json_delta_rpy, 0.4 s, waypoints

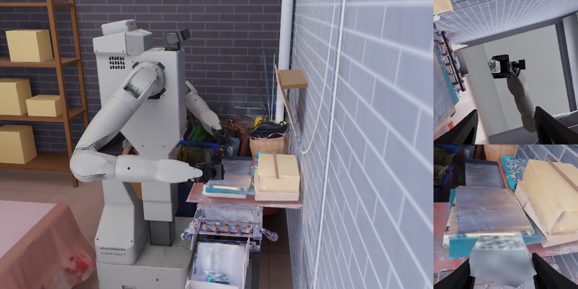R 340 -256 201, 27 89 -36, 96 -22 18, 52. L 337 106 222, 22 -97 12, -25 6 97, 54. Camera 509 -1811 905, -10 93 -34, 99 11 0

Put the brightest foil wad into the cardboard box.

{"right": {"position": {"x": -4.9, "y": -171.2, "z": -24.6}, "rotation": {"roll": -25.6, "pitch": 11.0, "yaw": -5.2}, "grip": 0.51}, "left": {"position": {"x": -1.6, "y": -0.4, "z": -1.1}, "rotation": {"roll": 0.0, "pitch": 0.1, "yaw": -0.2}, "grip": 0.62}}
